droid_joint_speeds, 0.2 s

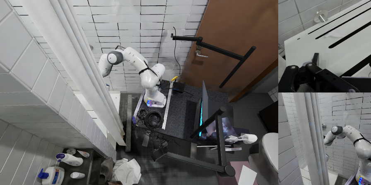R joints -17 63 35 -110 101 172 4, 515 243 -143, 22 62 -75, 95 -31 2, 85. Camera -79 699 1120, 16 -55 -82, -96 -27 0

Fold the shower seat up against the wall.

[0.18, -0.09, -0.05, 0.03, 0.34, 0.11, -0.23, 0.00]
